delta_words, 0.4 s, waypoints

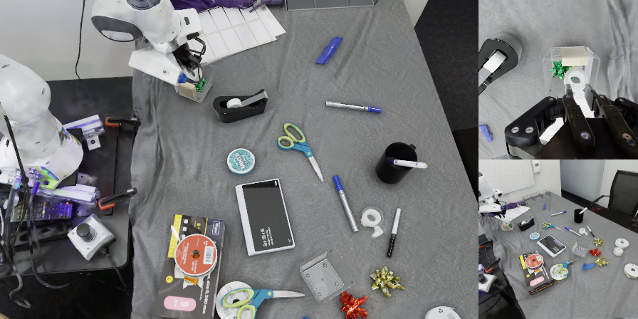R -150 910 751, 12 96 26, -88 -1 47, 25. Camera 1046, 0 89 45, 100 0 0

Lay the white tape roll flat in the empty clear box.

R right 19 down 85 away 25 cw 1 tipright 1 close 1
